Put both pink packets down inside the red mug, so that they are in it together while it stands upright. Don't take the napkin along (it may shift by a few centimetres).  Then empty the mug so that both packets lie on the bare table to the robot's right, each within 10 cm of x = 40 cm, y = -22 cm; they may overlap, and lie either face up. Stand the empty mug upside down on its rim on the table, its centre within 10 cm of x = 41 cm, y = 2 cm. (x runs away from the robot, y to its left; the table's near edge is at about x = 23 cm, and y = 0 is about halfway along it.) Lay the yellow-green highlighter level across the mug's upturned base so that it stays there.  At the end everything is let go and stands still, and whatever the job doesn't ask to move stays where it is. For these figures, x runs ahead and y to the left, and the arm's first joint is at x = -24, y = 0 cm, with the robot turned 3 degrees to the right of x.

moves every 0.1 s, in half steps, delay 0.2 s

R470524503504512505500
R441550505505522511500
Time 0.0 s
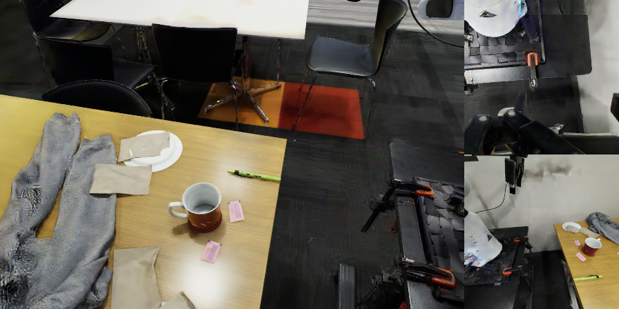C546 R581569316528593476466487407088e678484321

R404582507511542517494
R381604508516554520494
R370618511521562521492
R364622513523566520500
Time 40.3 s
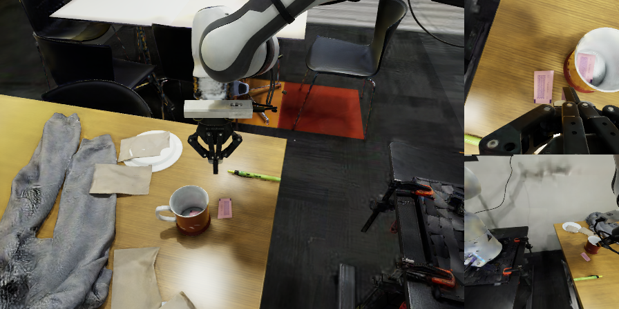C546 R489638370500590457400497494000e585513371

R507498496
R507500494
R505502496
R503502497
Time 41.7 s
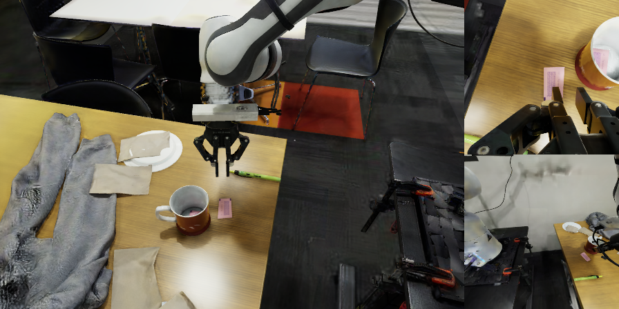C546 R492643373502589454400499494022e586516374

R485518513500500500512
R484500509
R486494508
R489496505
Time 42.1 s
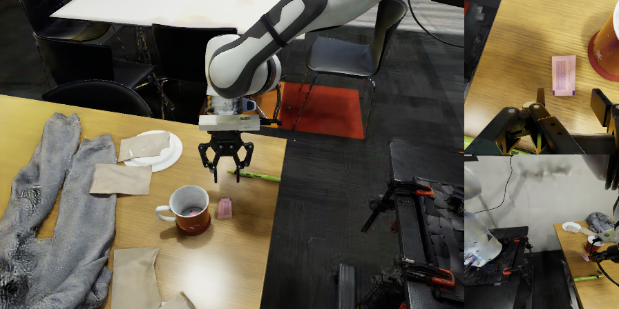C546 R495654376502586450400500496052e584524378

R491500505
R494504502
R499506502
R501506502
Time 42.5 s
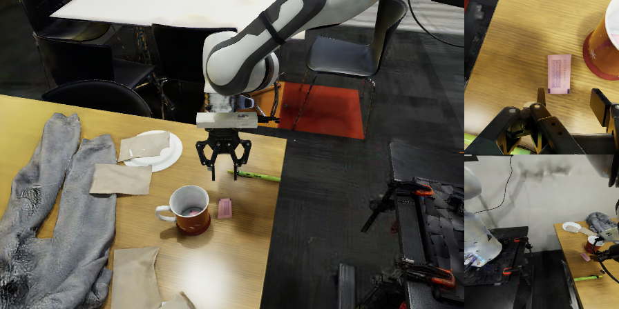C546 R493652376502587450400499495052e584524378

R501506504
R501502502
hold
hold
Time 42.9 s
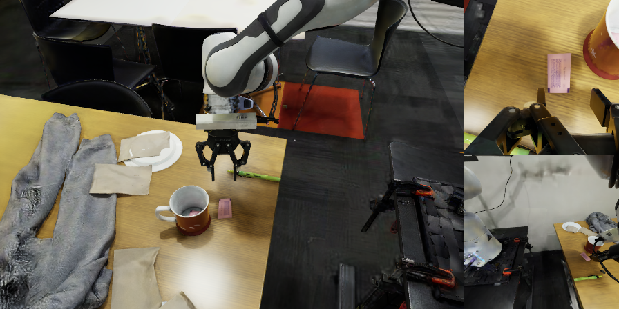C546 R493653377502587451400500495052e583525378

hold
R501522481499500498495
R502544466499500498495
R501550462
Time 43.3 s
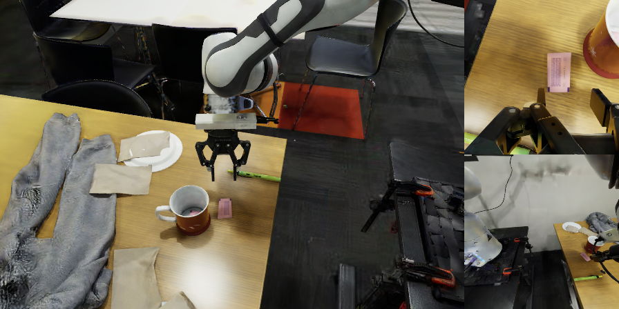C546 R493653377503587451400500495051e583525378

R500558465
R498554473
R497548482
R498542486
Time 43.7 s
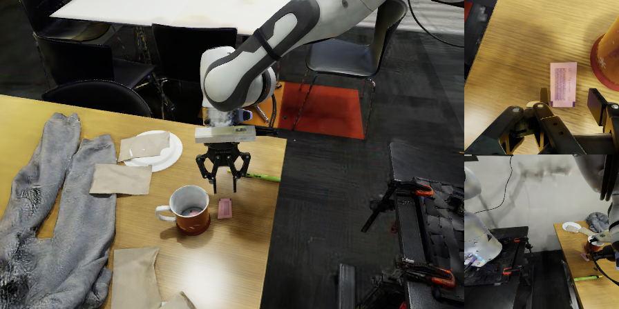C546 R494660371505586450400502494047e581529377

R496530493
R495526497
R494522502
R492520502
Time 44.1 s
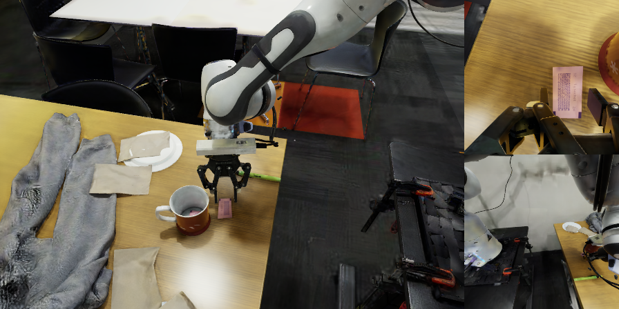C546 R494666368505586449400502494047e579532377

R492520502
R490522503
R491522505
R491520505
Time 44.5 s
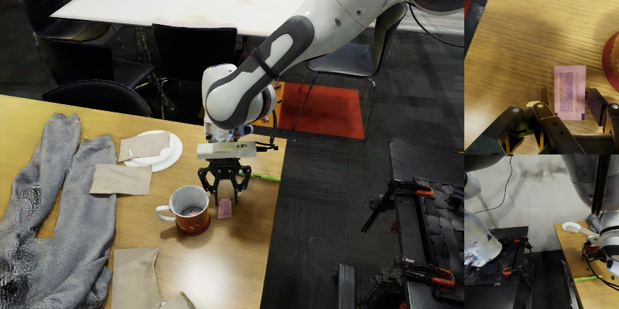C546 R495668368505586450400502494047e579533377

R491516505
R490510503
R492510502
R492510502
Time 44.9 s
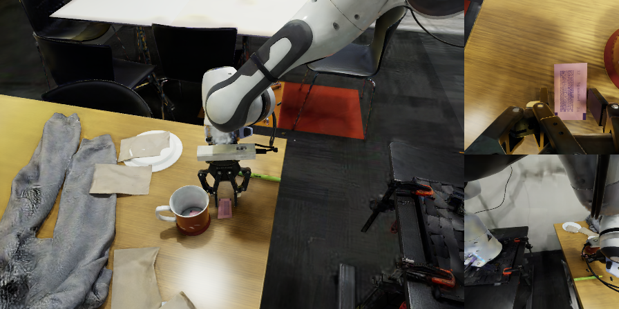C546 R494670368505586450400503494047e578535377

R492510502
R494510502
R496510501
R496510501
R498510501
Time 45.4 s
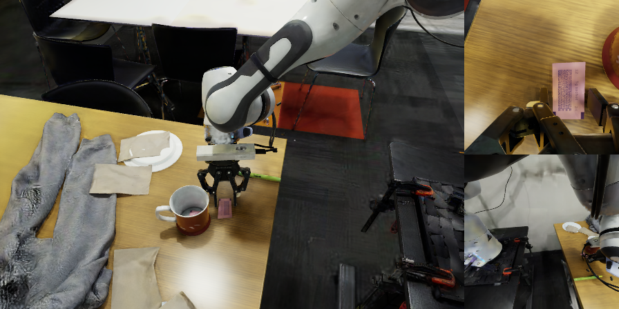C546 R494670368504586450400502495047e578535377

R500510500
R500510500
R500510500
R500510500
R500510500
R500510500
R500510500
R500508500501502504500
R500508500502502506500
R501508498
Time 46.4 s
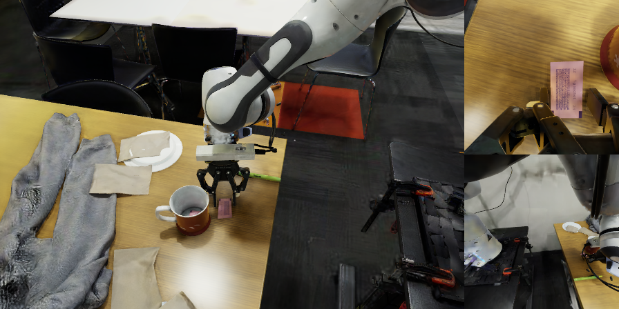C546 R493670369504587450400501495047e578535377

R505508496
R500500500500500500500
hold
R502510499
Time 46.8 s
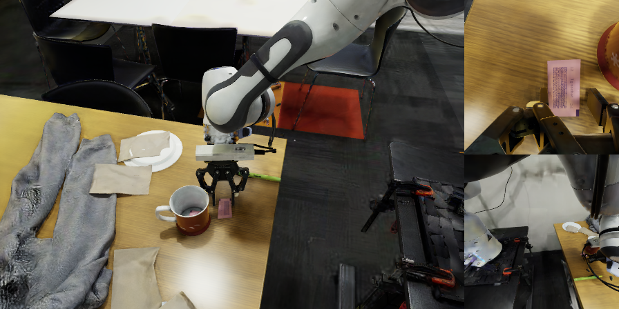C546 R493670369503587451400500495047e578535377

R502510499
R505510496
R508510493
R508510493
R508510493
R508510493
R508510493
R508510493
R508510493
R508510493
R508510493
R508510493
R508510493
R508510493
R508510493
R508510493
R508508493
R508506493
R508506493
R508506493
R508506493
R508506493
R508506493
R508506493
R508506493
R508506493
R508506493
R508506493
R508506493
R508506493
R508506493
R508500493
R508494493498500501500
R508490493
R508486493
R508486493
R508486493
R508486493
R510486493
R510486493
R510486493
R509486495
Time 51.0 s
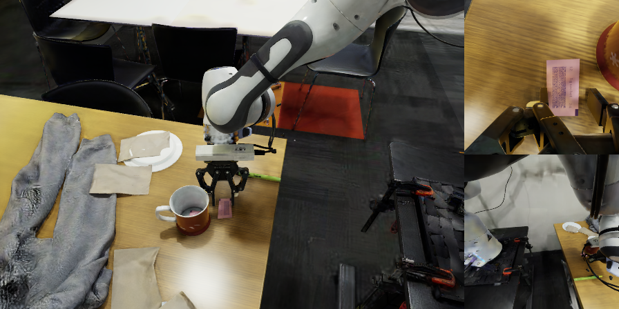C546 R492670369502587451400500496047e578534377

R504486499
R501486502
R499490502
R500494500
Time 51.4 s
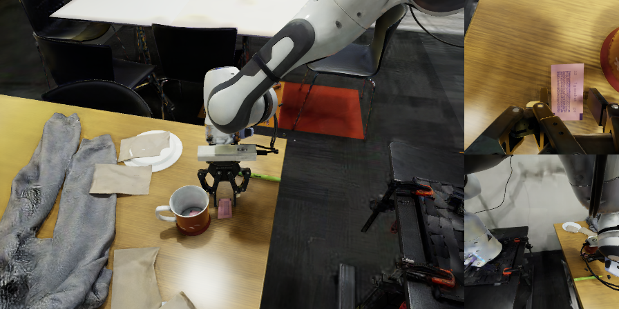C546 R494669368502587451400500495047e579533377

hold
hold
hold
hold
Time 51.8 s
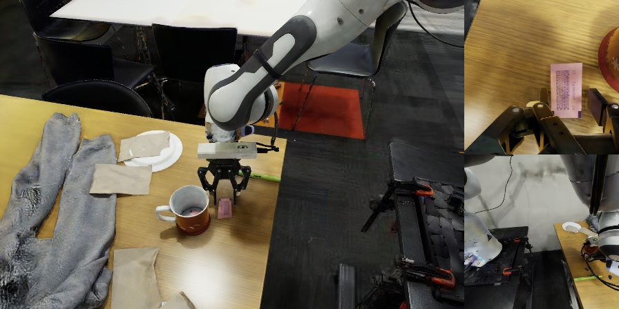C546 R494668369502587451400500496047e579532377

hold
R500506500
R500512500
R498516501
R498520501
R498520501
R496518501
R497516503
